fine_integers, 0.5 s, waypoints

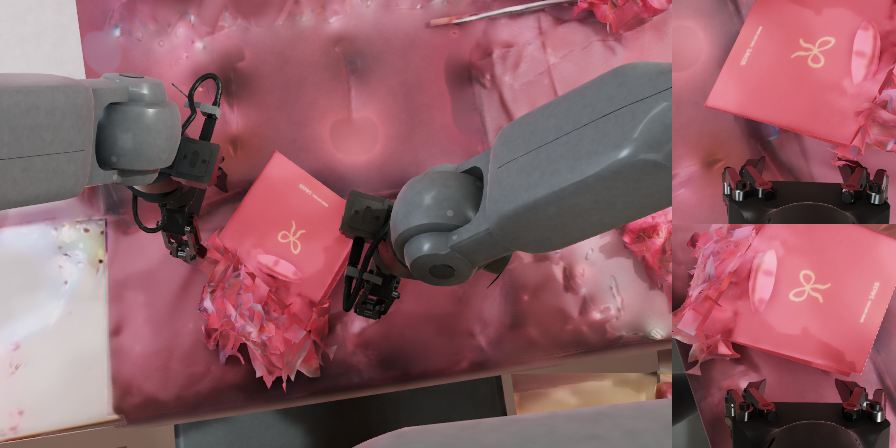R 314 -42 18, 6 19 -98, 94 -34 -1, 80. L 394 132 17, -7 -18 -98, -94 34 1, 81. Camera 116 16 1076, 24 -3 -97, -11 -99 0
31361,-4237,1784,-24604,-17303,-2458,8046,39368,13181,1699,17080,-24334,1610,8122

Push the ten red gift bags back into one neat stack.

37184,-6792,1908,-20002,-22250,-1901,8104,33821,15218,1919,22381,-20077,2225,8124
